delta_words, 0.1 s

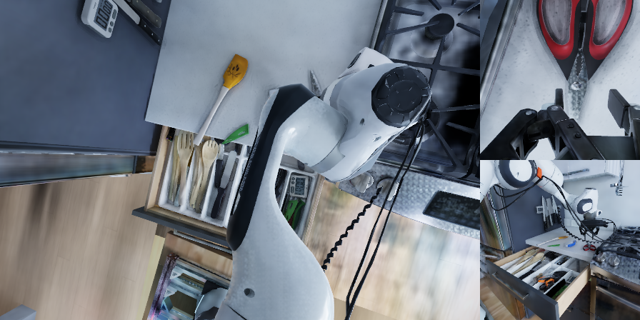R 116 604 157, -6 97 25, -98 0 -22, 50. Camera 663, -19 98 -1, 98 19 0

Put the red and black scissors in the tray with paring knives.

R left 3 down 23 away 27 tipaway 0 close 1
